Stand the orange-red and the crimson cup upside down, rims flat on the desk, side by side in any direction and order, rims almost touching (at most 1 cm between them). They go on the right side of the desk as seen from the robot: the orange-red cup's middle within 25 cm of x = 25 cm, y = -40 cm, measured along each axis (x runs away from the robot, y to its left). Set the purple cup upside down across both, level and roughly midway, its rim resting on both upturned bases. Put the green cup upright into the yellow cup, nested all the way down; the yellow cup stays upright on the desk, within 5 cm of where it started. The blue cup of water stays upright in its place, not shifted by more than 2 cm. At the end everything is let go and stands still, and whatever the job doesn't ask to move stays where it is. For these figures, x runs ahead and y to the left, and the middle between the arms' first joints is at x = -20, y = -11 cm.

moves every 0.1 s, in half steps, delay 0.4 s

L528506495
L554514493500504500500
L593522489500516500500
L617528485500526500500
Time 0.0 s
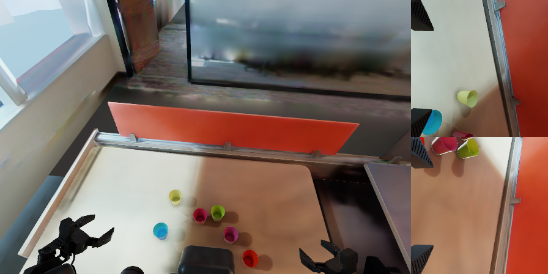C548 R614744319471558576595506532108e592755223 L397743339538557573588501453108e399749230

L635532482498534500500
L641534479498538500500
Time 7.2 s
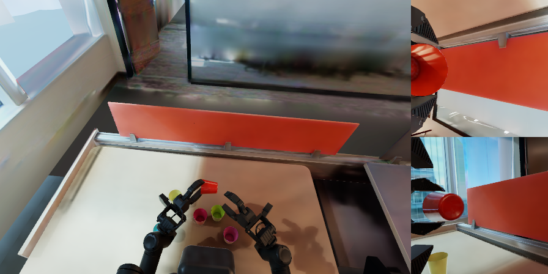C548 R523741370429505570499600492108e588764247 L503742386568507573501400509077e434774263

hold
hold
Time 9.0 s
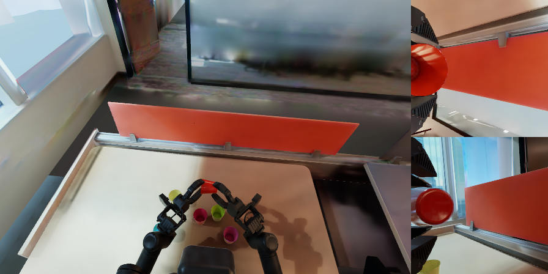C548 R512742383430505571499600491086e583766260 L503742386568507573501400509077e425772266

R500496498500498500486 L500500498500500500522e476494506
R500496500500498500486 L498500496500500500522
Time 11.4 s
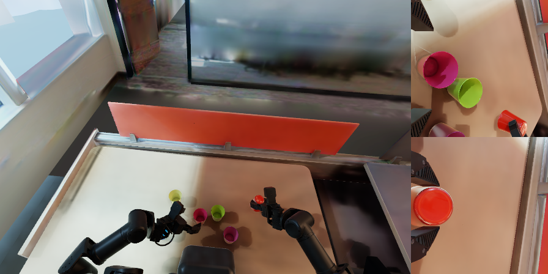C548 R582786385488576564598501518063e622733270 L492779359551571549573495431108e386744289

hold
hold
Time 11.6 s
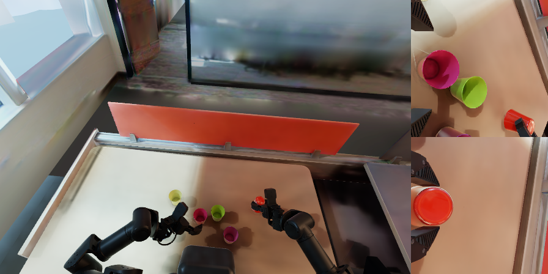C548 R583789384488576563598501518063e623733269 L494781359549572549571500429108e389745292

hold
hold
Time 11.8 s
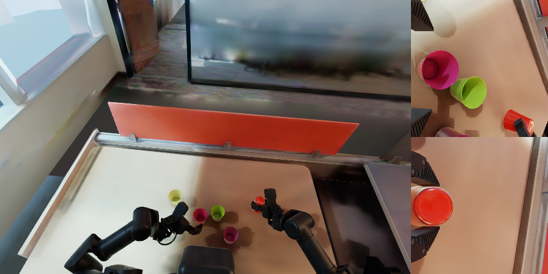C548 R583789384488576563598501518063e623733269 L494781359549572549571500429108e389745292

hold
hold
R500518500502500498490 L513518513
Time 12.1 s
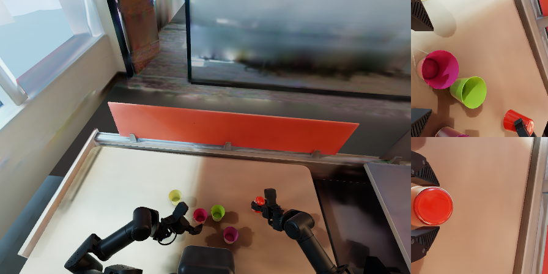C548 R583789384488576563598500518063e623733269 L494781359549572549571500429108e389745292

R500534502504498498490 L526536526
R496542496 L532542525500500500494
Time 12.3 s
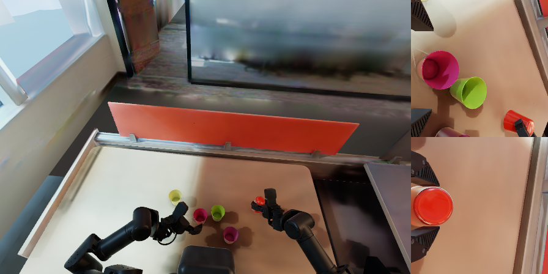C548 R583789384488577563598500518063e623733269 L494781359549572549571500429108e389745293

R497538494 L528538522500500500494
R498526496 L524530518500502498488
R498520496 L520526516500502498490
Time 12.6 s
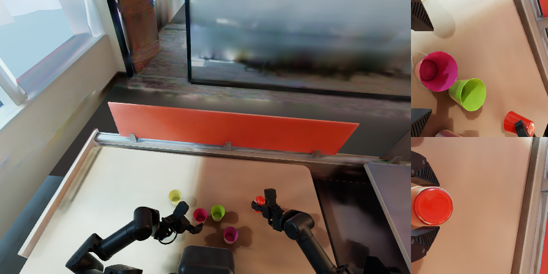C548 R584790385489575565598499518063e623733269 L495783361549572550571500430108e390746293

R498512498500498500514 L515520513498500500487
R498508498 L513514507498500500491
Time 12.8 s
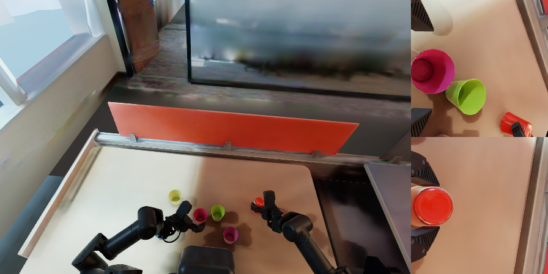C548 R583794385489575565598499518063e622734268 L498787364548572550571501430106e394749294

R500504500500500500524 L507506505500500500468
R502502500500502500517 L502502502500500500471
